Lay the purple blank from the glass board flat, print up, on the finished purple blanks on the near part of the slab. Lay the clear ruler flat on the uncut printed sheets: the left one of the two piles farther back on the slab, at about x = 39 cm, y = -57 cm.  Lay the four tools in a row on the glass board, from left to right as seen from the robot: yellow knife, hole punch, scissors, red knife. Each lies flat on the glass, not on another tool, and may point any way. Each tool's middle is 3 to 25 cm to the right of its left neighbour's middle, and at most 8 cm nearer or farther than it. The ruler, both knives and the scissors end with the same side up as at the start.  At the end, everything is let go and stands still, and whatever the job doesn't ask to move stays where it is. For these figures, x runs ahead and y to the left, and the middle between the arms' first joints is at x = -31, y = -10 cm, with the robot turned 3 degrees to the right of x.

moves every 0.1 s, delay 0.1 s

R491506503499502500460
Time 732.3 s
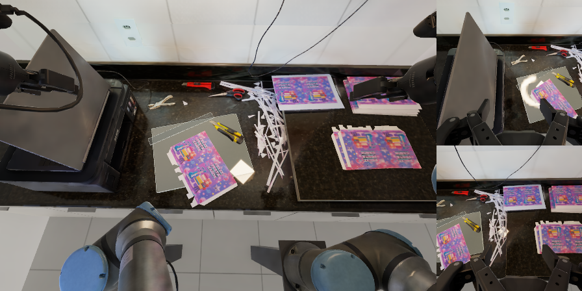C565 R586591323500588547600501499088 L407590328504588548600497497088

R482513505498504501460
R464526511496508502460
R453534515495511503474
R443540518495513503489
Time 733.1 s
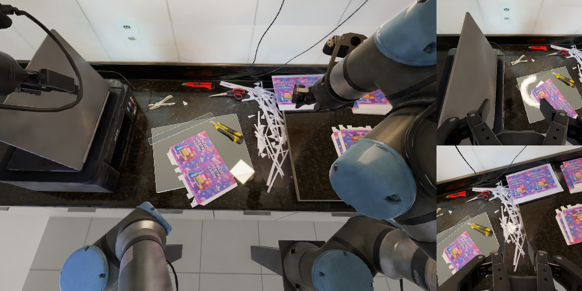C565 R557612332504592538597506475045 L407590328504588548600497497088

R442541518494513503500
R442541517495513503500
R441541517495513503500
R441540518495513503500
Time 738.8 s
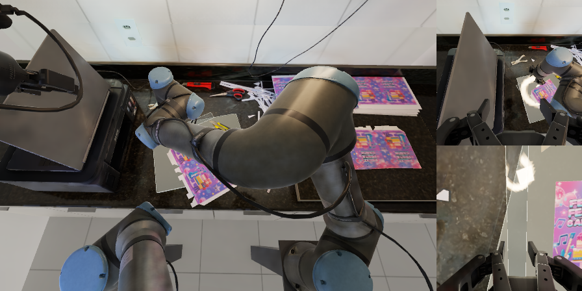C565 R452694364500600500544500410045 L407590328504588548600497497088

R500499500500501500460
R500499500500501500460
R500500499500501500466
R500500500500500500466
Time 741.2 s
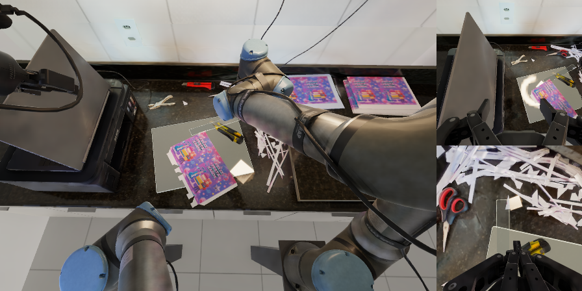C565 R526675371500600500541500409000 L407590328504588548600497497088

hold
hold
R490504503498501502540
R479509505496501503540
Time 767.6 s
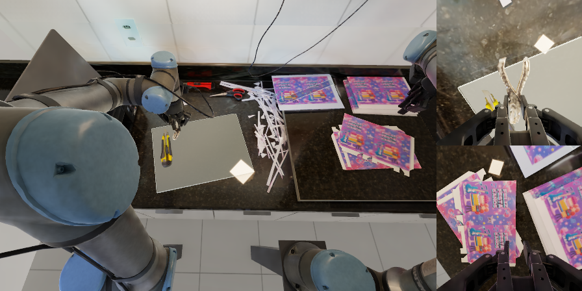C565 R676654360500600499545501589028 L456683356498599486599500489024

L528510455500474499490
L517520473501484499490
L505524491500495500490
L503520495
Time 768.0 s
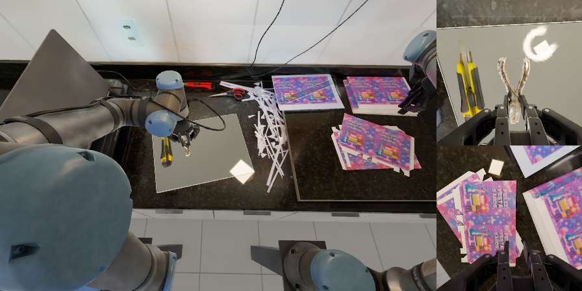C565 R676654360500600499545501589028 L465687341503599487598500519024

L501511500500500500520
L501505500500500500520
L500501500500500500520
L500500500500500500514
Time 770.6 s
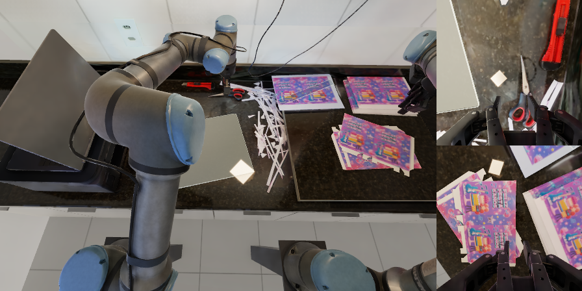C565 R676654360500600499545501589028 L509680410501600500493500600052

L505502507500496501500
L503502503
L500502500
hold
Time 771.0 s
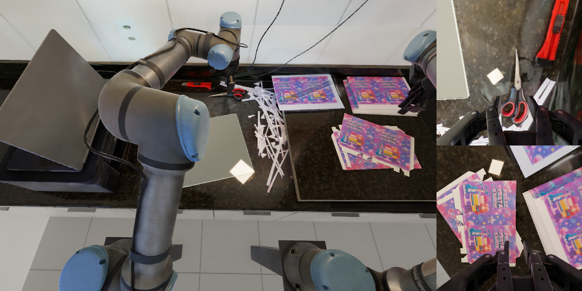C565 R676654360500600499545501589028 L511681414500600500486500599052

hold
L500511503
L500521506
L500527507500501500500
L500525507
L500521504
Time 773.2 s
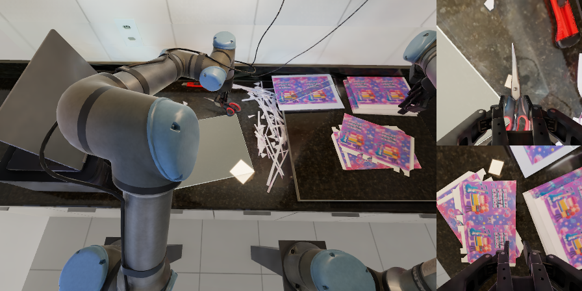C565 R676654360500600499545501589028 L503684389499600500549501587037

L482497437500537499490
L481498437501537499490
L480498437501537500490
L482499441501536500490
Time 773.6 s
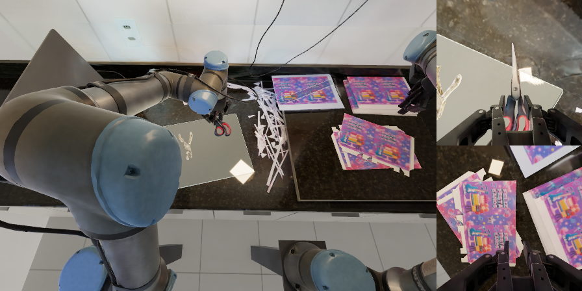C565 R676654360500600499545501589028 L496684366500600499584500555037

L484499444500534500490
L489510464501522500490
L494520481501511500490
L499523497
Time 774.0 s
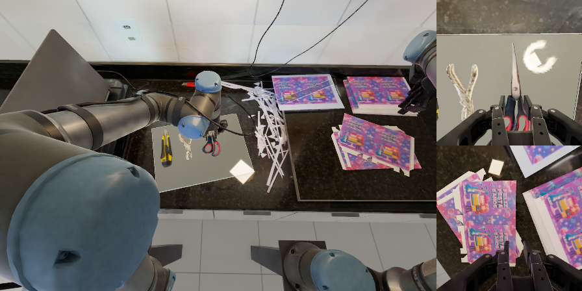C565 R676654360500600499545501589028 L490686348500600500598500521037

L500518498
L501509500500500500516
L501504499500500500516
L501500500500500500515
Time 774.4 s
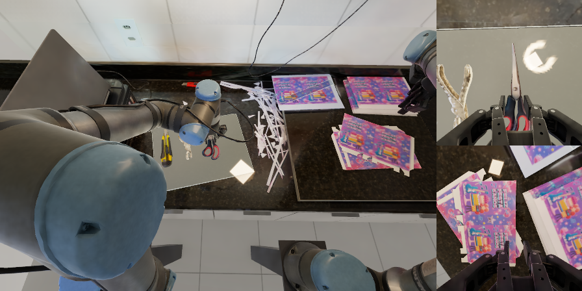C565 R676654360500600499545501589028 L490692348500600500598500520038

L500500500500500500512
hold
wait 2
L500487500501497499500
L500474500502495498500
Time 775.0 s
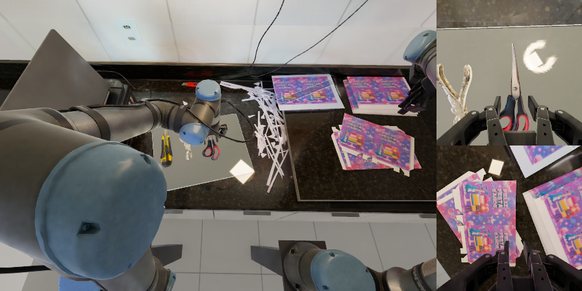C565 R676654360500600499545501589028 L490692348500600500598500520052

L497469520505485495460
L494474540508477493460
L490485561510472491460
L489494566510473492463
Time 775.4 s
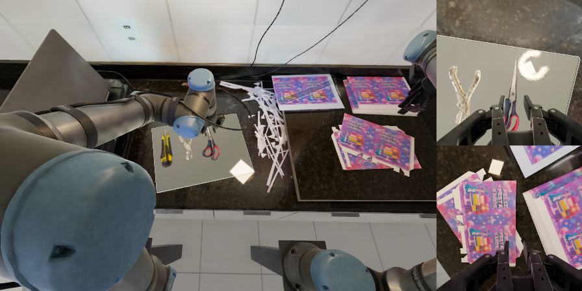C565 R676654360500600499545501589028 L489682356505600508592492539030

L487500570510473492478
L487500570510473492489
L487500570510473491500
L487500570510474491500
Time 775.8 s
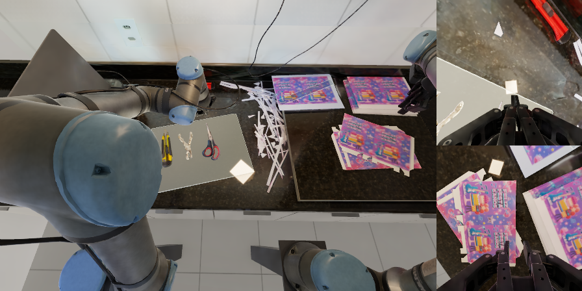C565 R676654360500600499545501589028 L485682382510597523571477566000

L487500570510473491500
L487500570509473492500
L487500570509473492500
L486500570509473492500
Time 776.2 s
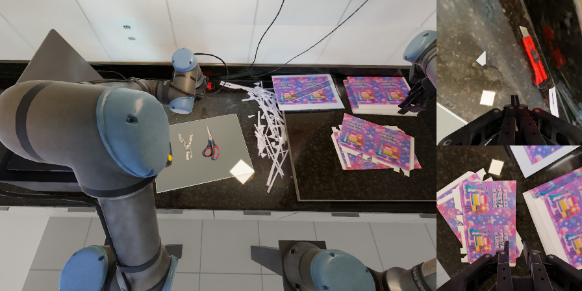C565 R676654360500600499545501589028 L481682407510592538542461582000

L487500565509475492500
L488500561509477493500
L492500542506484495500
L494501526504490497500
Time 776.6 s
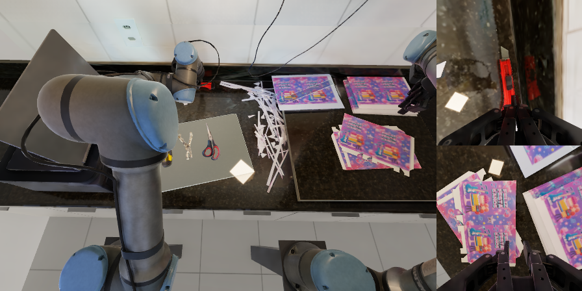C565 R676654360500600499545501589028 L477682430505586551512449585000

L497500509501496499500
L498500504
hold
hold
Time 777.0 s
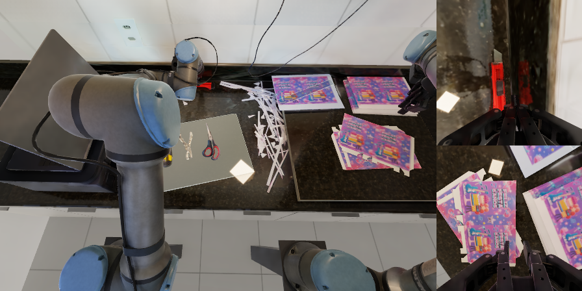C565 R676654360500600499545501589028 L476682435503585553506447585000

hold
L499509505
L498518508
L498521509
L498517506
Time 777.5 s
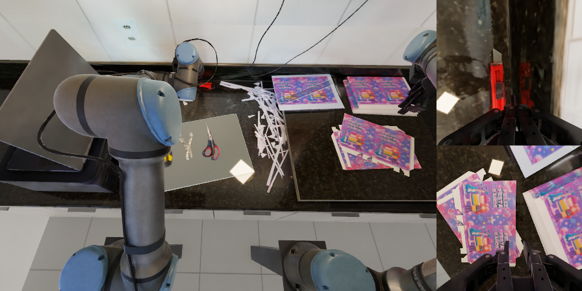C565 R676654360500600499545501589028 L475685436503585553506447585000

L499513503
L500513501
L500511500
L500512500
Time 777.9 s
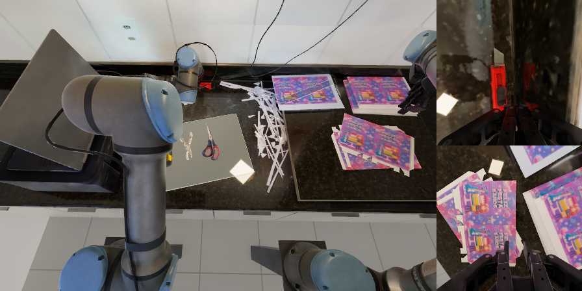C565 R676654360500600499545501589028 L475690438503585553506447585000

L500507494
L500507487
L499506480
L500500500500500500500
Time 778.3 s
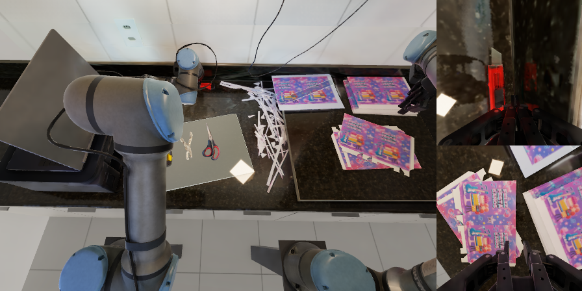C565 R676654360500600499545501589028 L475691438503584554506446584000

L500500500
L501503512
L501500513
L500502503
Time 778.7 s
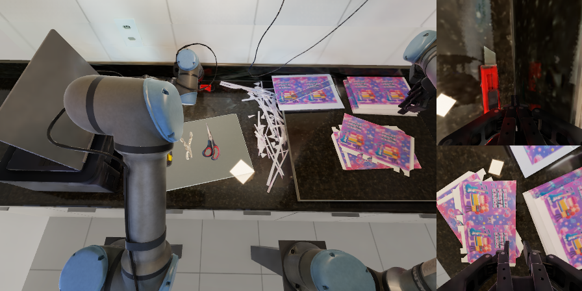C565 R676654360500600499545501589028 L475691438503584554506446584000

L500501499498500500500
L500501497
L500500492
L499498488
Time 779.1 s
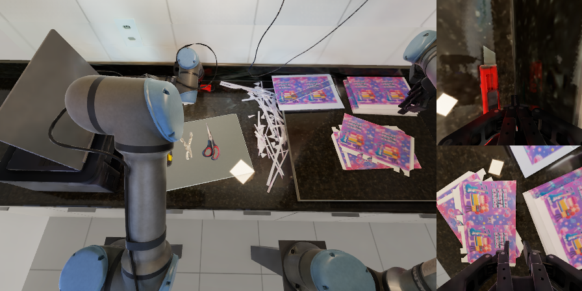C565 R676654360500600499545501589028 L475692438503585552506447585000

L499498484
L499498483
L500499483
L500498484
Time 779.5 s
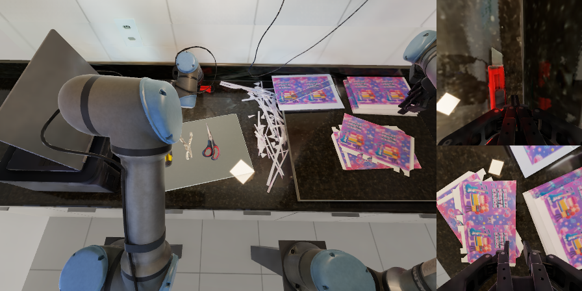C565 R676654360500600499545501589028 L474691433503585552506447585000

L500498490495501500500
L500497495490501500500
L500489494480500501500
L500482489474500502500
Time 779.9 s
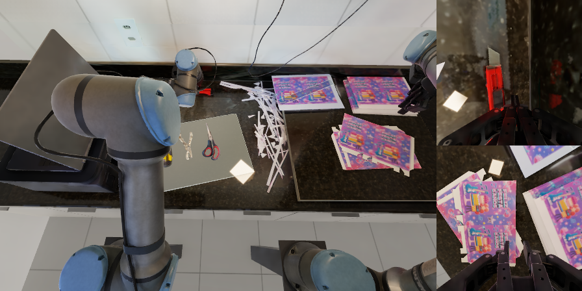C565 R676654360500600499545501589028 L474691429503590544506455589000

L500480481469500502540
L500485476470500502540
L499492478477500501540
L499495484484500501538
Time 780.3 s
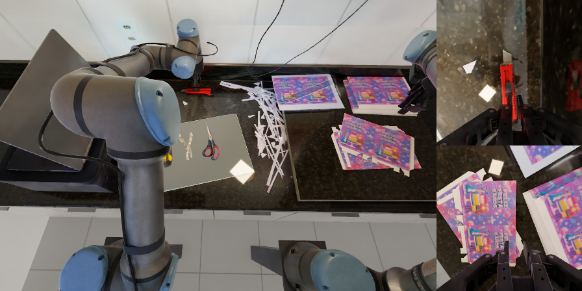C565 R676654360500600499545501589028 L474685422500600509507491599018

L500499493493500500527
L500500497497500500515
hold
hold
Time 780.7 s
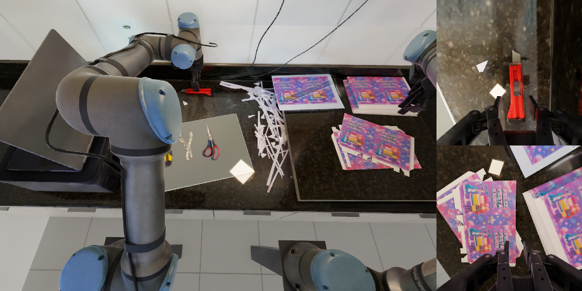C565 R676654360500600499545501589028 L474684419500600500507500600050

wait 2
L501510502500499500500
L503520505500498500500
L503527505
L503524503
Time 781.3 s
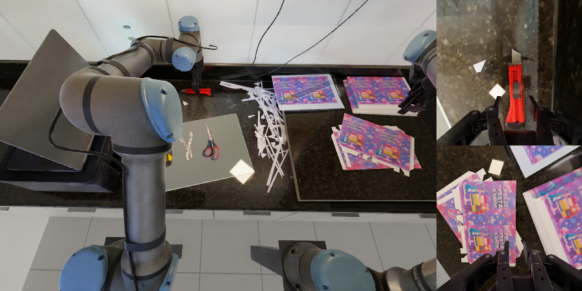C565 R676654360500600499545501589028 L474689420500600499506501600050

L501515501500500500460
L501508500500500500460
L501502500500500500460
L501501500500500500464
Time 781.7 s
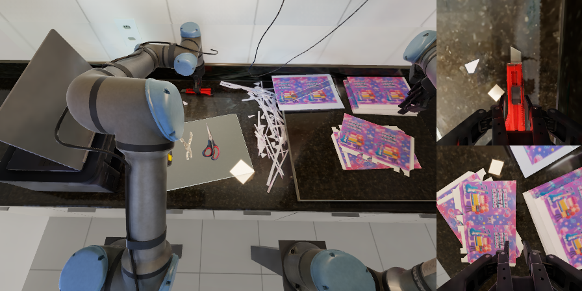C565 R676654360500600499545501589028 L474693421500600500505500600036

L501502499500500500464
L501502499500500500464
hold
hold
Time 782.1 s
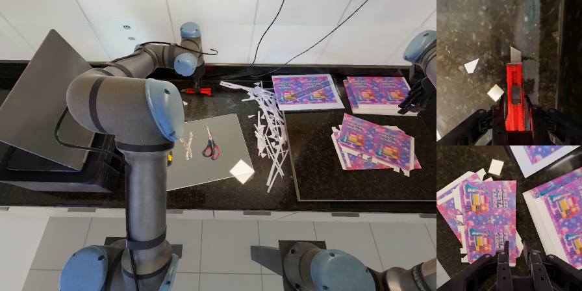C565 R676654360500600499545501589028 L475693421500600500505500600036

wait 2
L501488495499504500490
L501475492499508500490
L511468474500519500490
L520471459501528499490
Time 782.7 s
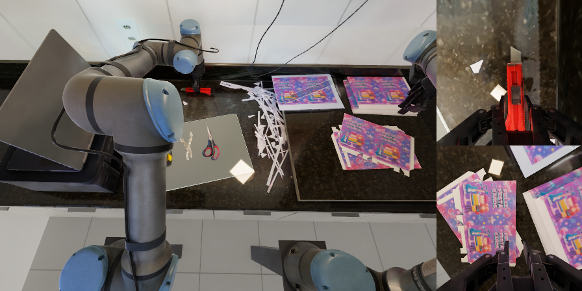C565 R676654360500600499545501589028 L475689418500600499512501599036

L531483444501533500490
L534491442500533500490
L538497440500532500490
L537497441500532499490
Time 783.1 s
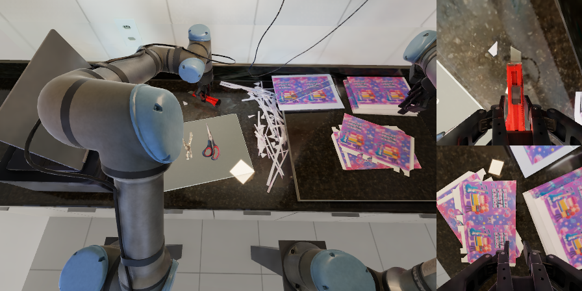C565 R676654360500600499545501589028 L485684399500600499550501587036

L538497441501532499490
L538497440501532500490
L538497439501532500490
L537498440501532500490
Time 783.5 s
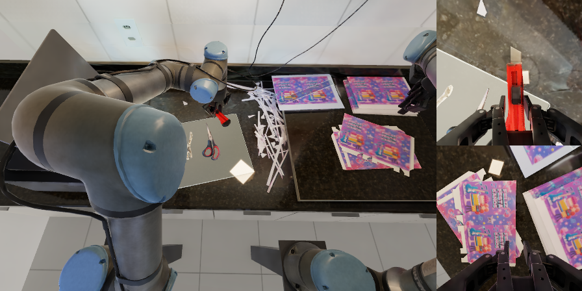C565 R676654360500600499545501589028 L499683376500600499580500560036

L536498443500531500490
L535498444500530500490
L523509463500520500490
L512521480501511500490
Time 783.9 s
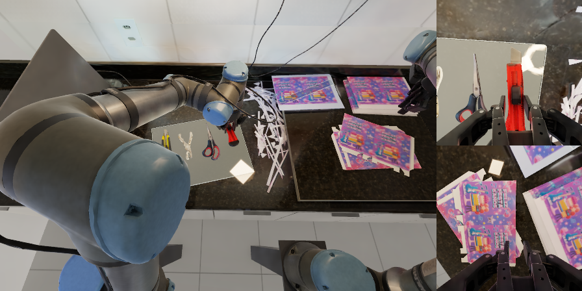C565 R676654360500600499545501589028 L512684355500600499597501525036

L503523496
L502518497
L500509500500500500515
L500505500500500500515
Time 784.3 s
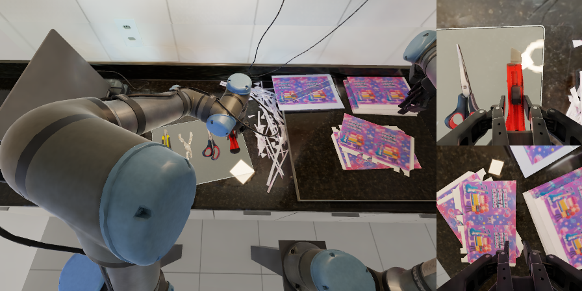C565 R676654360500600499545501589028 L514691352500600499598500519036

L500501501500500500515
L500500501500500500512
hold
hold
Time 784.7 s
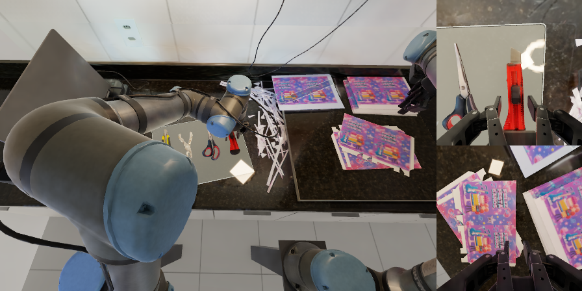C565 R676654360500600499545501589028 L514692352500600499598500519051

hold
L500488500
L500477500
L498457499
L497446498
L487440490
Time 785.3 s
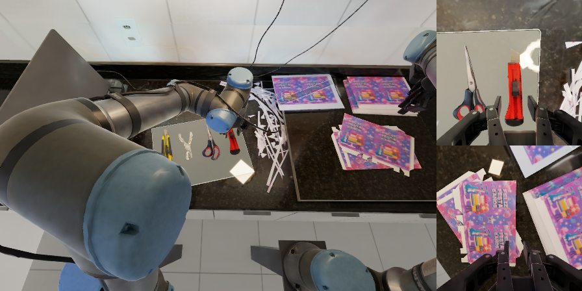C565 R676654360500600499545501589028 L513682351499600499598501519051

L479444482
L472450476
L473455475
L479467481
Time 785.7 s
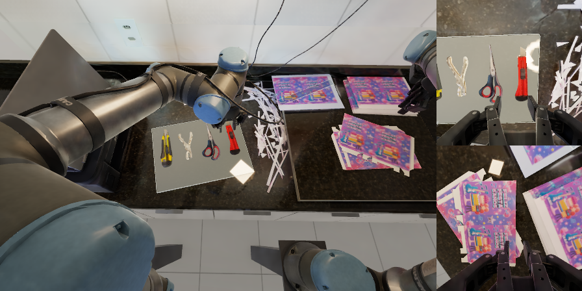C565 R676654360500600499545501589028 L506662345500600499598500519051

L485477487
L493490494
L496495497
hold
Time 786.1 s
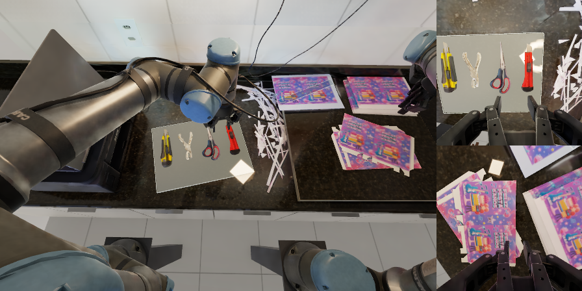C565 R676654360500600499545501589028 L501654341500600499598500519051

hold
hold
hold
hold
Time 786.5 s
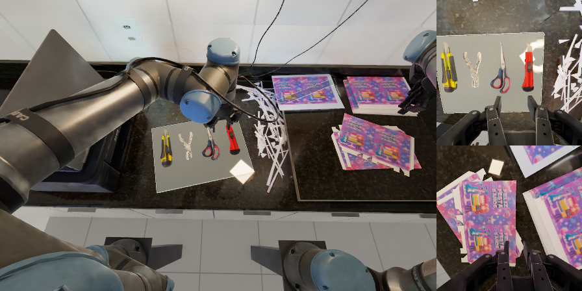C565 R676654360500600499545501589028 L501654341500600499598500519051

hold
hold
hold
hold
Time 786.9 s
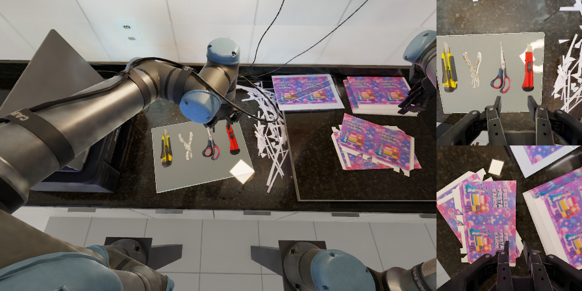C565 R676654360500600499545501589028 L501654341500600499598500519051

hold
hold
hold
hold
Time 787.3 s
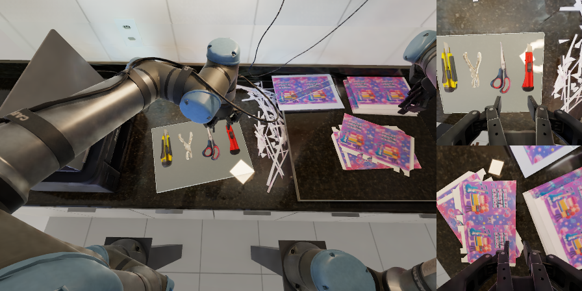C565 R676654360500600499545501589028 L501654341500600499598500519051

done
